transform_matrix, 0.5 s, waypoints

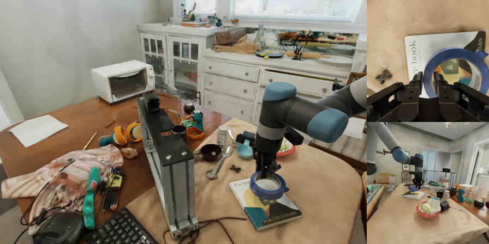R 499 46 95, 0 0 -100, -86 52 0, 18. Camera 302 568 594, 63 -58 -52, -68 -73 -3
matrix: -0.517 -0.856 -0.001 0.499 -0.856 0.517 -0.002 0.046 0.002 0.000 -1.000 0.095; gripper: 0.018

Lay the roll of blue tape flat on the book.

matrix: -0.516 -0.856 0.004 0.500 -0.856 0.516 0.016 0.046 -0.015 0.005 -1.000 0.060; gripper: 0.000
